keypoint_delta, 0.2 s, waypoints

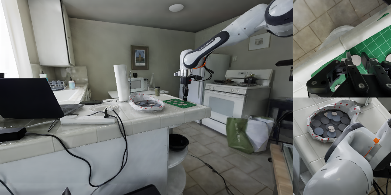R 283 214 900, 1 100 -3, -18 -2 -98, 28. Camera 237, 0 21 98, 100 2 0

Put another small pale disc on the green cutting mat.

R498505502497499495500502515
